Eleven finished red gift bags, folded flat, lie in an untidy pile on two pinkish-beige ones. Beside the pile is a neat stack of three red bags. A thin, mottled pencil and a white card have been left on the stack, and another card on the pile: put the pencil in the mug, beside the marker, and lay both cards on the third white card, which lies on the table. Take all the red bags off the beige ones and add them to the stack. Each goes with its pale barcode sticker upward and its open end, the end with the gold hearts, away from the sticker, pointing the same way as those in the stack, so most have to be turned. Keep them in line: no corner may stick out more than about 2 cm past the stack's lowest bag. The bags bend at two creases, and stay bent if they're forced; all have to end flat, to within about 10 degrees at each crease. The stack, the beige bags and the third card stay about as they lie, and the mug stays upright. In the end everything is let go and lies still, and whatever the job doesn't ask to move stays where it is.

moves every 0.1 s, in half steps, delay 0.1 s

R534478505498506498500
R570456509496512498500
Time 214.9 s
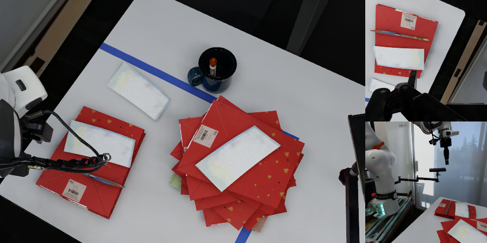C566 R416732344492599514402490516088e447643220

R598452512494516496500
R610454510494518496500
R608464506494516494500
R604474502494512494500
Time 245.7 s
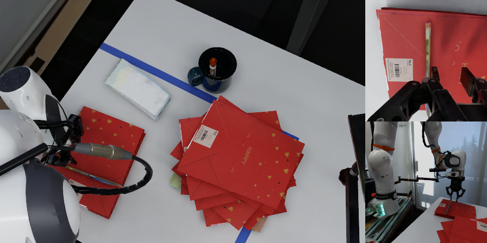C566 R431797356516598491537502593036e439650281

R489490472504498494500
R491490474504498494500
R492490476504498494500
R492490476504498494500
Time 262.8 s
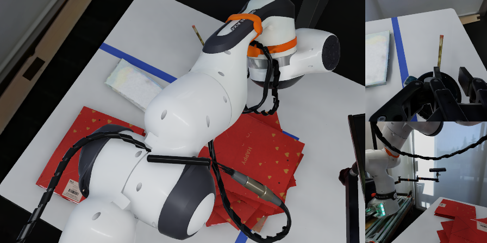C566 R522766423445566552569500573031e484679305

hold
hold
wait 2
R489492472496486492500
R479484444492472484500
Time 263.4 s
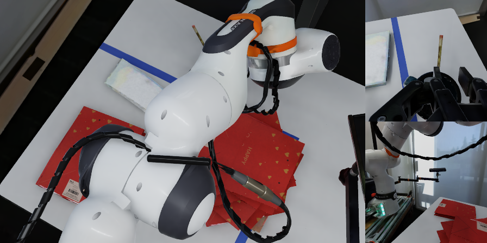C566 R522766423445566551569500573031e484679304

R480478418492462478506
R484470404491456474506
R490470394493452472507
R494474388493450474500
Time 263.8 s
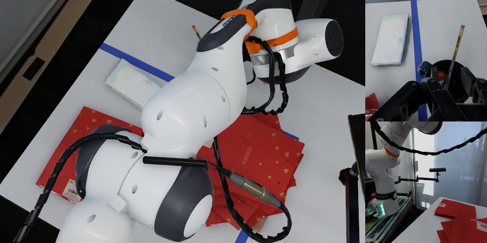C566 R521765413445575536555500583037e483676303

R500480386493450474506
R502484386493450474500
R506486388493448474506
R508488390494448476500
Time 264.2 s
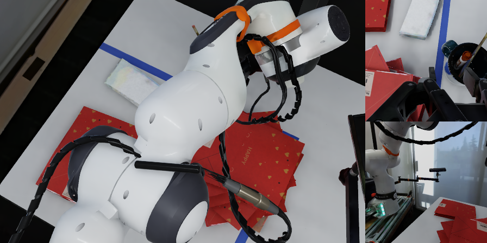C566 R524763398450584518534500594044e481672300

R510488392494448476505
R512490394494448476500
R514490394494446478507
R514490396494446478500
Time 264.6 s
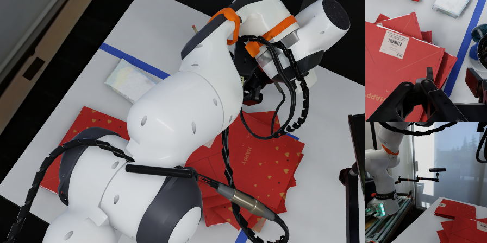C566 R530762383459591501511504599050e479667298

R516492398494446478506
R518492400494446478500
R520496404494444478505
R524500405496444478500
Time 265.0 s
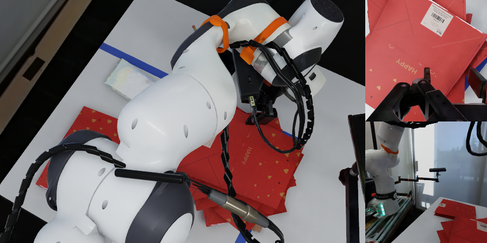C566 R536762369472595484488513598056e476663294

R526502409498444478500
R528504409498444478500
R528506411498444478500
R528508413496442478500
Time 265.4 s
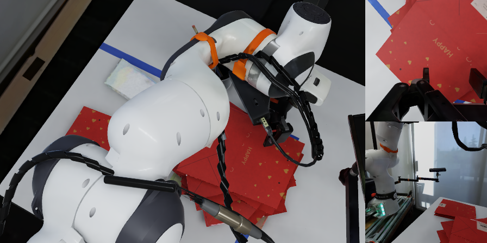C566 R544762355490596473468523592058e473658290

R528510417496442480500
R528512419496442480500
R532516423496440480500
R535518427496440480500
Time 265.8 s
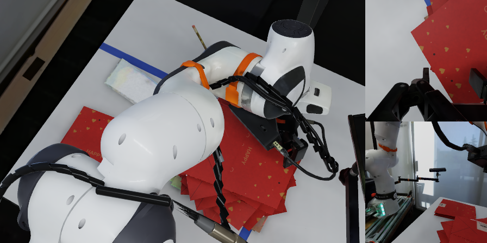C566 R555764341513593465449537578058e470654284

R537524433496440482500
R537528441496440484500
R515522464500454492500
R514524478500458492500
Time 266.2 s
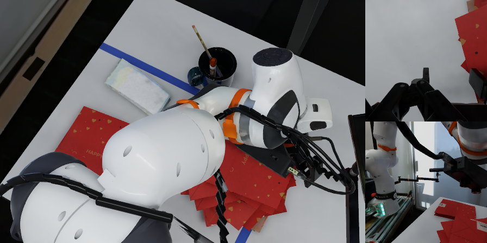C566 R564768331530588464439547564058e470651281

R516524492498458492500
R518524496498458492500
R508520500500468496500
R504524510500470498500
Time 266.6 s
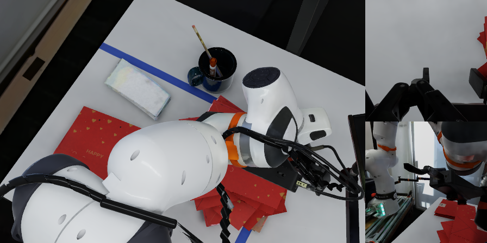C566 R570771327542584467433554552058e470651280

R502524520498472498500
R504526524498472498500
R502524524498476498500
R502522522498478498500
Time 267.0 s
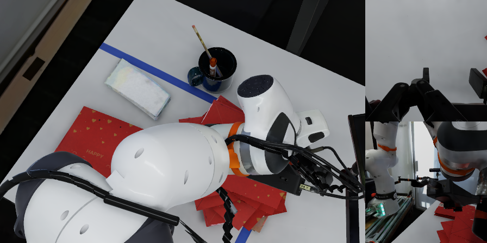C566 R572773328547583469431556546058e470652281

R502520522498478498500
R502518522500478498500
R502518524500480498500
R498514520500484498500
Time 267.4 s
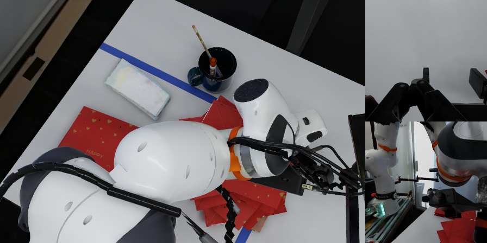C566 R574775329550581470430559541058e471653283

R494510518502486500500
R492506518502488500500
R490504518504490502500
R490504516504492502500
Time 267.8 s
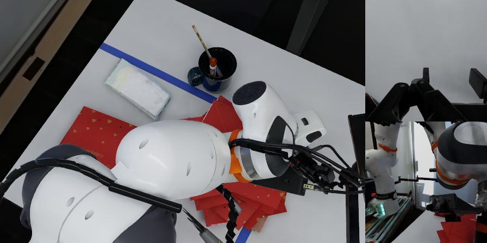C566 R574776330552580471429560538058e471654285

R488504516504492502500
R488504512502492502500
R490506506500494502500
R492504500
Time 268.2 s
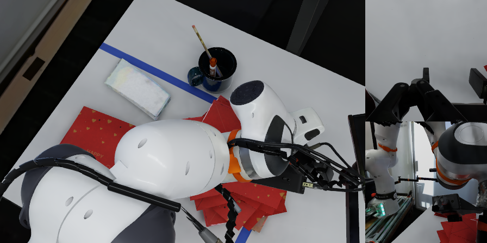C566 R574777332553581474429559537058e471654285

R496502498
hold
hold
hold
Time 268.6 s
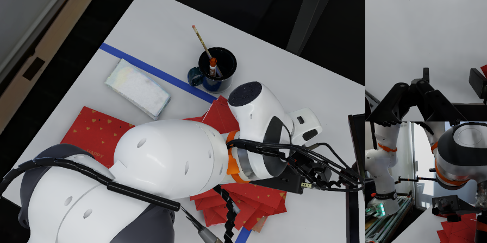C566 R573777332553581474428559536058e471654285

hold
hold
R486492506
R470488515
R450488523
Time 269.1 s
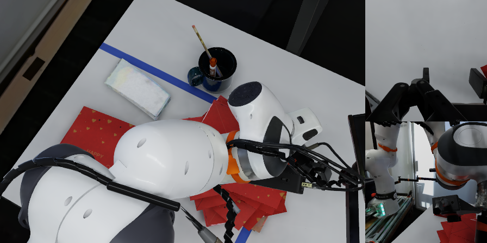C566 R573777332553581474427559536058e470654285

R435488527
R424488526
R418488524500506500500
R418488524500506500500
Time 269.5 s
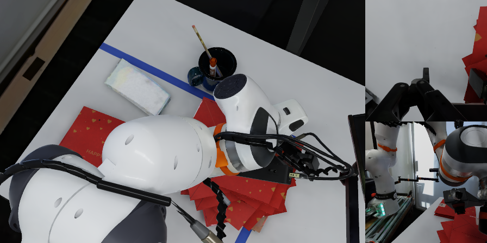C566 R566777338553581476426559533058e467653285

R418490522500508500500
R428470517500508500500
R436452513500508498500
R430448517496512500500
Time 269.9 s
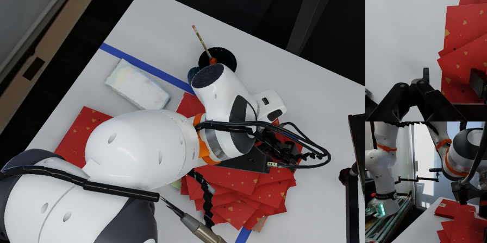C566 R555776343553581476426559533058e464651283

R418452522492516500500
R407460528488520500500
R426472525490520500500
R427482529488520500500
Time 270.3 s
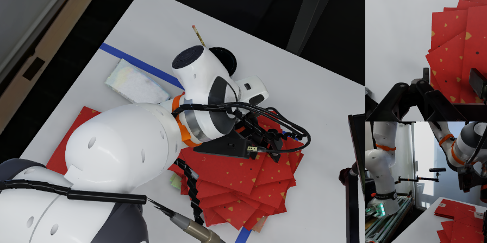C566 R543769347552580470427560532058e461650281

R425490532486522500500
R419496538484524500500
R435502535488520498500
R431508539486520498500
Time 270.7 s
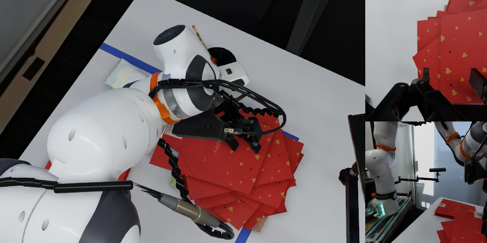C566 R534767351549579463428561533058e458651283

R427510539484520498500
R417510544482522498500
R433510539486520498500
R429512541486520498500
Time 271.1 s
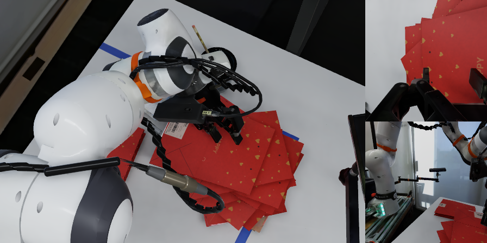C566 R524768355547576455429563532058e455654289

R425516542484522498500
R413516544482524498500
R427516539486520498500
R423520542484520498500
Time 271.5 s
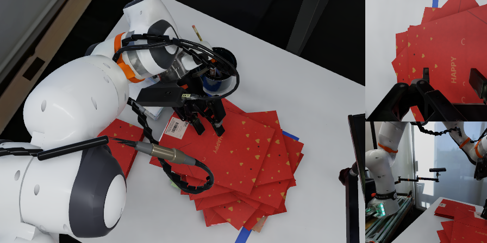C566 R514768360544572447431565532058e452660296

R419522542484520498500
R413522544482522498500
R425520540486520498500
R431524537486518498500
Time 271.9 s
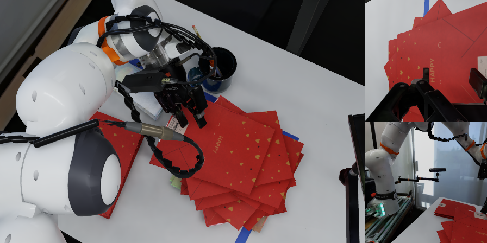C566 R504769365541568440433567531058e449667304

R439524531488518500500
R443524527490518500500
R448522523490516500500
R452520519492514500500
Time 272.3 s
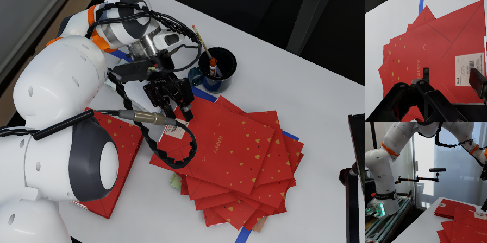C566 R497771370539565435434569530058e447674309

R456518517492514500500
R458518513494514500500
R460518511494514500500
R462518509494514500500
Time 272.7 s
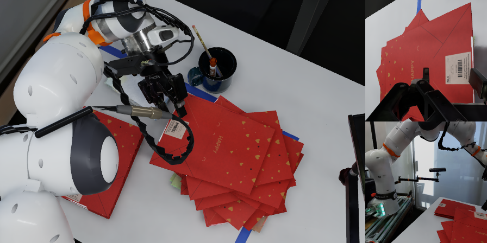C566 R493772372538563432435570529058e446679312

R462518509494514500500
R466518507496512500500
R470516505496512502500
R474516501498510502500
